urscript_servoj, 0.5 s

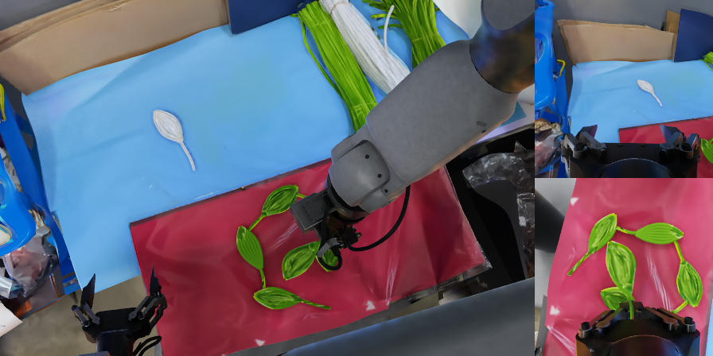R joints 31 69 -127 105 58 -17 -5, 265 -124 74, -11 14 -98, 97 24 -7, 3. L joints 114 -72 -26 -123 -13 14 -3, 286 194 162, 79 -15 -59, -15 -99 4, 88. Camera 123 14 1188, 23 -7 -97, -28 -96 0
servoj([0.5455, 1.2050, -2.2204, 1.8352, 1.0209, -0.3032, -0.0898]) # right
rq_move(245) # right
servoj([1.9852, -1.2637, -0.4521, -2.1441, -0.2282, 0.2396, -0.0601]) # left
rq_move(0) # left

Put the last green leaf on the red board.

servoj([0.4781, 1.1894, -2.3355, 1.8748, 0.7723, -0.2258, -0.0254]) # right
rq_move(255) # right
